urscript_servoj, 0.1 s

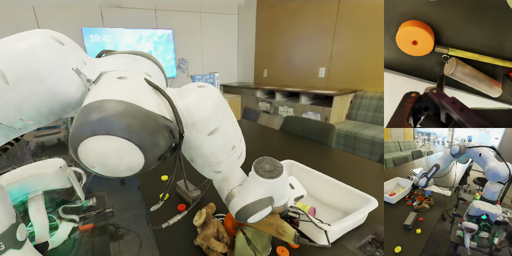R joints -32 71 27 -89 -20 178 -36, 747 -50 16, 44 23 -87, -47 88 0, 72. Camera 262 -432 552, 39 87 -30, 91 -42 -6
servoj([-0.5635, 1.2398, 0.4660, -1.5565, -0.3553, 3.0982, -0.6209])
rq_move(35)

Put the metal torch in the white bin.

servoj([-0.5663, 1.2314, 0.4642, -1.5728, -0.3556, 3.1061, -0.6190])
rq_move(159)
